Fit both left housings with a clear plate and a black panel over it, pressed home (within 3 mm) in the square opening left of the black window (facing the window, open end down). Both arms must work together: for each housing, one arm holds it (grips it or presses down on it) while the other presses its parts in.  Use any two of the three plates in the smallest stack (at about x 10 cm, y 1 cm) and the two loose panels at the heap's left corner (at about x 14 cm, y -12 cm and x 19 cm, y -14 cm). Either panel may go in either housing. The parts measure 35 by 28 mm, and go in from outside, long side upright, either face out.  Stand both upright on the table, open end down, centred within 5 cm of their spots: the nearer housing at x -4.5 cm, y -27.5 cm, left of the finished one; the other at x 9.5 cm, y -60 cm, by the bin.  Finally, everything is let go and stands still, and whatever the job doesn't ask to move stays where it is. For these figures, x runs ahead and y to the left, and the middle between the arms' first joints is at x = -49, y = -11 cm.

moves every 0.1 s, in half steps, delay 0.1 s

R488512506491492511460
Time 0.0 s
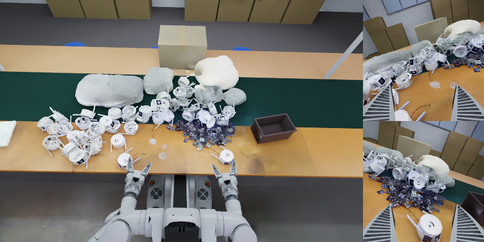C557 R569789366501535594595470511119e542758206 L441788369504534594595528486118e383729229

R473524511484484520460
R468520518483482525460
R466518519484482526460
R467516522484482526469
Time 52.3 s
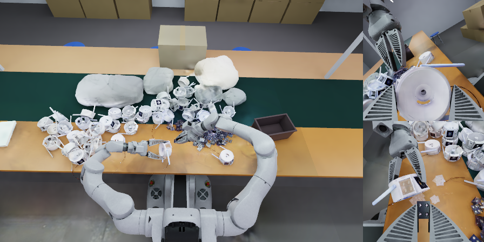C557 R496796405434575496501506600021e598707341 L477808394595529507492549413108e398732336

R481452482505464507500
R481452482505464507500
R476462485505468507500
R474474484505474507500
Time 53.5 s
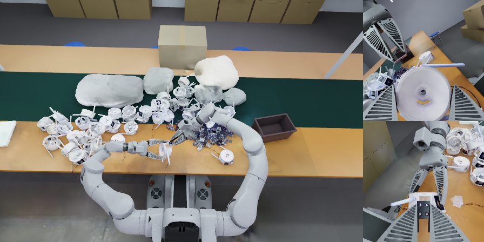C557 R488791398434572477469502595021e589711346 L477808394595529507492549413108e398732336

R484500500
R489496501
R492494504e496490502
R492492504
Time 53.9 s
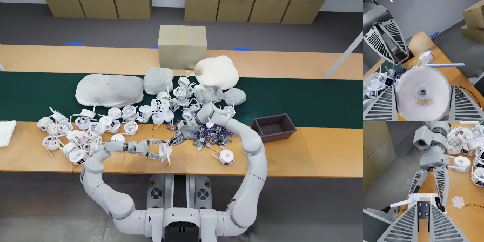C557 R487792398434572477469503595021e588711347 L477808394595529507492549413108e398732336

R493488505
R493488505
R492492504
R495492503
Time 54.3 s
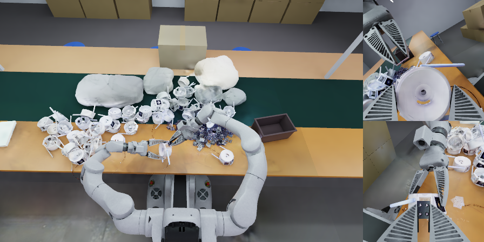C557 R487792398434572477469502595021e588710347 L477808394595529507492549413108e398732336

R496494502
R497496500
hold
hold
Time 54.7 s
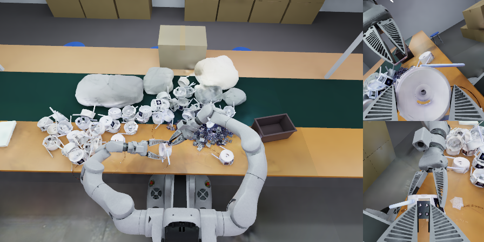C557 R486791398434572478470502595021e588710347 L477808394595529507492549413108e398732336

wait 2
R490502497503500500500
R484504495
R491504495
R498506499
R500508500
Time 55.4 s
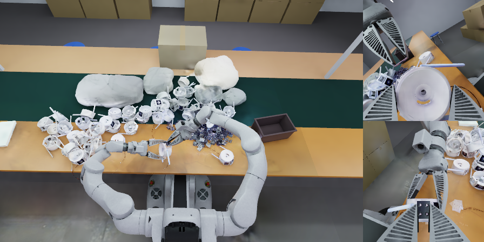C557 R484791398434572478469500595021e588710347 L477808394595529507492549413108e398732336

R500512500
R501516498
R501516498
R501516498
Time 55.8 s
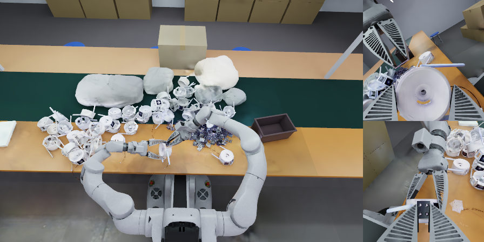C557 R483792398433571479470500595021e587710347 L477808394595529507492549413108e398732336

R501514498
R501516498
R503518500
R503516500
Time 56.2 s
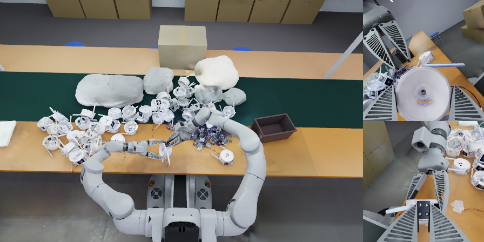C557 R482793397433571478470500595021e587711347 L477808394595529507492549413108e398732336

R506512499
R507512501
R507510501
R508510499
R508510499
R508510499
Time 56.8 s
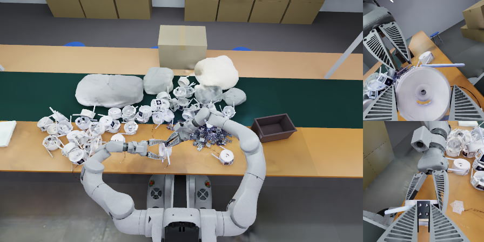C557 R482794397433571479470500595021e587711347 L477808394595529507492549413108e398732336

R506508499
R506506499
R506504499
R503504500
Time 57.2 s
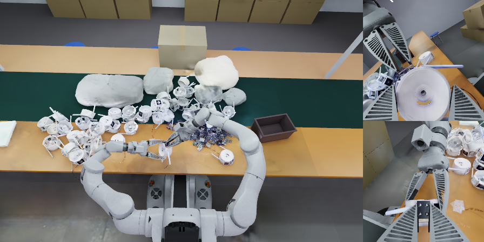C557 R482795397434572479469500595021e587711347 L477808394595529507492549413107e398732336

hold
hold
hold
hold
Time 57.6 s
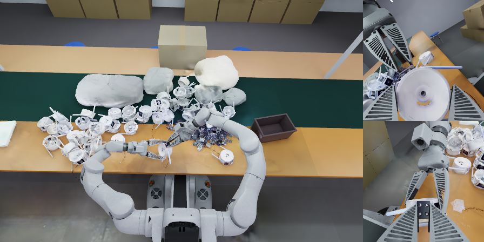C557 R482795397434572478469500595021e587712347 L477808394595529507492549413107e398732336

R506494502502498501500
R510488503501496506500
R512488504501492511500
R506490505503490515500
R501488506505490517500
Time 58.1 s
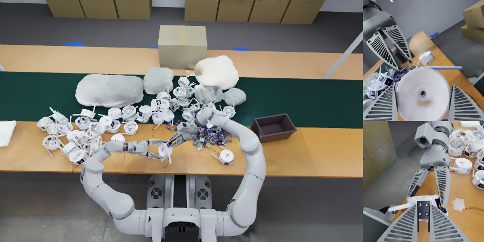C557 R486795398432569476465498594021e588715347 L477808394595529507492549413107e398732336

R500488503504492514500
R496490502501496508500
R493488502
R489486501
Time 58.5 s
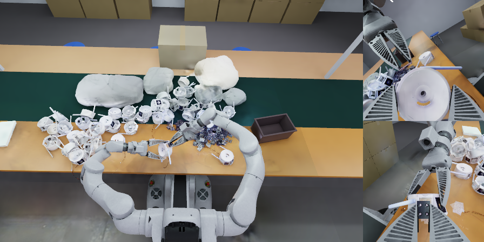C557 R487796399430566475463496593021e588719347 L477808394595529507492549413107e398732336

R487484500
R487482500
R487482500
R492488501
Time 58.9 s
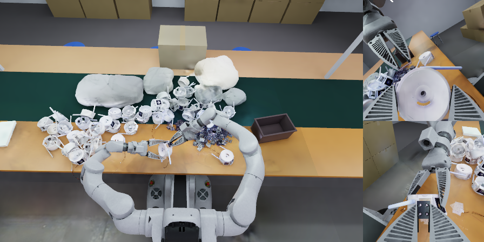C557 R487795399429566475462495593021e588719347 L477808394595529507492549413107e398732336

R494492501
R497494500
hold
hold
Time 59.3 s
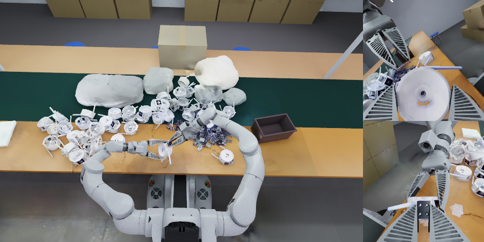C557 R486794398429565474462495592021e587720347 L477808394595529507492549413107e398732336

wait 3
R499500502499498504500
R497502503497496510500
R497512500497498507500
R495516496
R494512498
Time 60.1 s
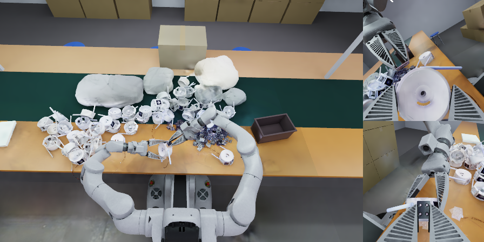C557 R485794399426561472461495592021e586723347 L477808394595529507492549413107e398732336

R494512501
R494512501
R494510501
R497508500
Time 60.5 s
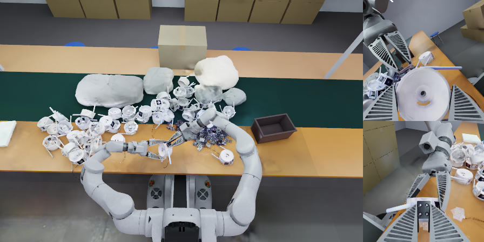C557 R484796398426561472461495592021e585724347 L477808394595529507492549413107e398732336

R499506502
R500504503e495494503
R502504501e495494503
hold
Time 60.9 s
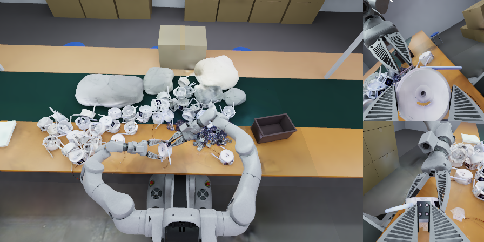C557 R484796399426561472461495592021e585724347 L477808394595529507492549413107e398732336

hold
hold
hold
hold
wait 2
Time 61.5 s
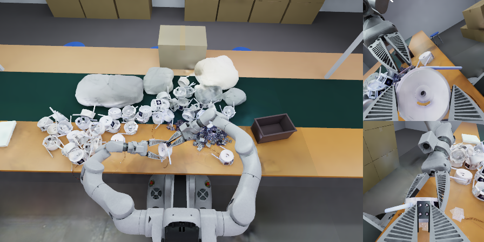C557 R484796399426561472461494592021e585724348 L477808394595529507492549413107e398732336

hold
hold
R500500500500500500514
R500500500500500500509
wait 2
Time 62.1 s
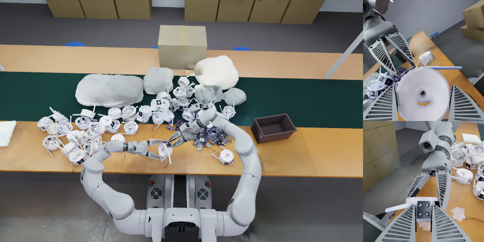C557 R484797398426561472461494592030e585723348 L477808394595529507492549413107e398732336

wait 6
R497490497
R494480495
R496484499
R500494503
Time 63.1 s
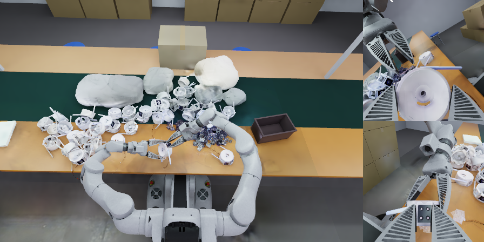C557 R483794398426561472460494592030e585722348 L477808394595529507492549413107e398732336

R502500501498500499470
R502500501498500499470
R500500500500500500492
hold
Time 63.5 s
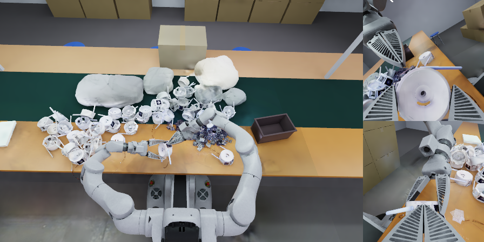C557 R483794398426561472460494592000e585722348 L477808394595529507492549413107e398732336

hold
hold
R497506500
R496510499
R496512499
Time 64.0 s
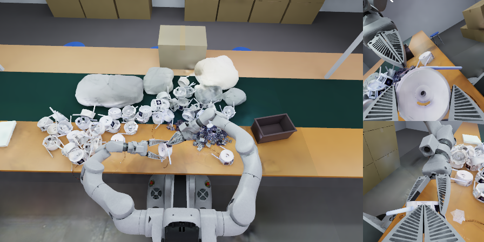C557 R483795398426561472461495592000e585722348 L477808394595529507492549413107e398732336

R494514498
R494514498
R494514498
R498510499
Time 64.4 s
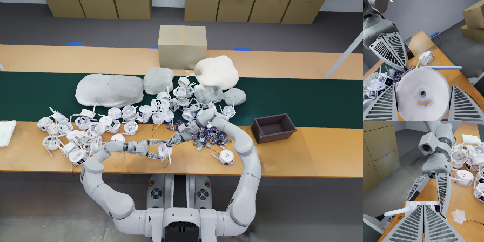C557 R482797398426561472461495592000e584723348 L477808394595529507492549413107e398732336

R500506497e497492503
R515490504e504484501
R526474509
R528476513
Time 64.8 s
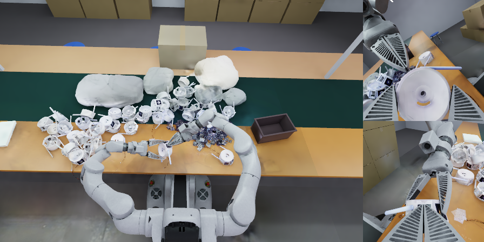C557 R484795398426561472460495592000e584722348 L477809394595529507492549413106e398732336

R527488511
R521492509
R516494505
R512494504
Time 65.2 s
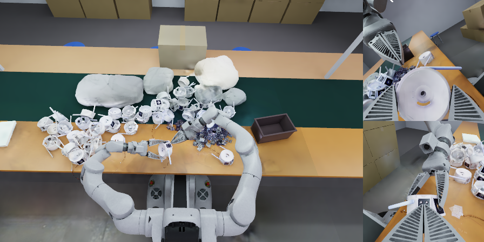C557 R489794400426562472461494592000e585722348 L477808394595529507492549413106e398732336

R510494503
R509494505
R507492503
R507492503
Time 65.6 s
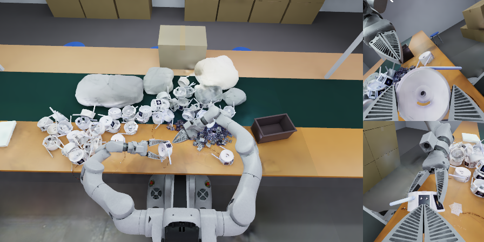C557 R491794401427562472461495592000e586722347 L477808394595529507492549413106e398732336

R504494501
R500494500
R498496499
R498496499
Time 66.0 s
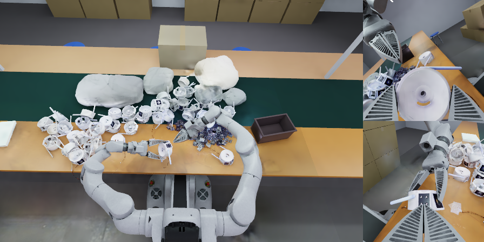C557 R492793401426562472461495592000e586722347 L477808394595529507492549413106e398732336

R498496499
R498494499
R498496499e499490502
hold
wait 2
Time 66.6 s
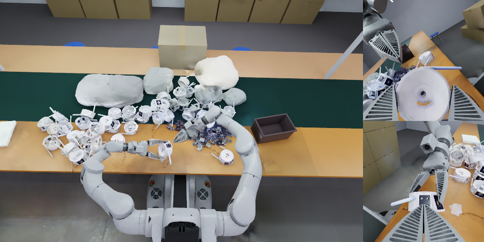C557 R491793401426561472460495592000e587720347 L477808394595529507492549413106e397730335

hold
R522492518500516497540 L528504494487492503490
R545482534498530496540 L554510490475484508490
R561472539497536495531 L563506492470480512490
R561472539495536496509 L563500495470480512490
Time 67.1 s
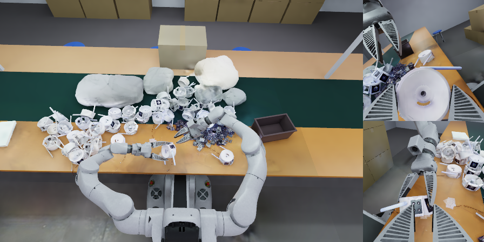C557 R498790406424563483476496597041e594714343 L486811392593535512499535406106e393723333

R561470539497536497500 L563504492471482513490
R560472541497536497500 L565506493473480511490e481466479
R558470539497536497500 L564508490471480513490e487474487
R558472539497536497500 L562516484467480512490
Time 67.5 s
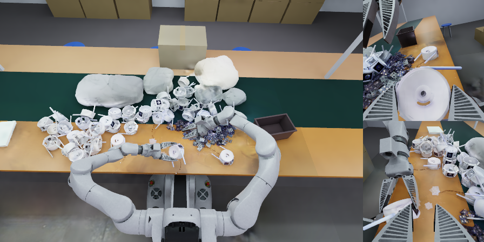C557 R510785414424564501500498600044e605705336 L500812391588545517511515402106e390714330

R559476538497536497500 L565514483470482512490
R559478535495536496500 L568512483471482513490
R559484532495536496500 L567512485471482513490
R559488532495536496500 L567514485472484516490
